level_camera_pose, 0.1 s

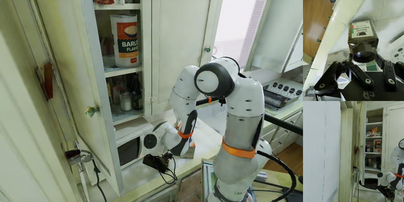R 82 822 694, 26 84 47, -87 0 49, 61. Camera 940, 0 51 86, 100 0 0
R520706423526584547413500549061

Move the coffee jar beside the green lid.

R522702425526585546413500548020
